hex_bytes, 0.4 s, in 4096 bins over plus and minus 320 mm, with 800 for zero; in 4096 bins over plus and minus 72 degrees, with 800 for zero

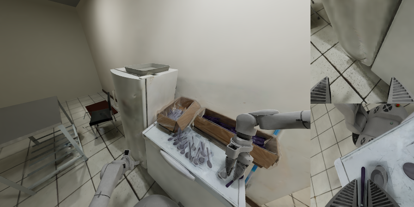R 441 604 209, -9 93 -37, -39 31 87, 20. L -200 840 387, 0 87 50, 100 0 0, 119. Base. Camera 663, 1 52 86, 100 -1 0

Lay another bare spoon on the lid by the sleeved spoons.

85580A7EC85B7AD822D2780080080080080080001A800800800
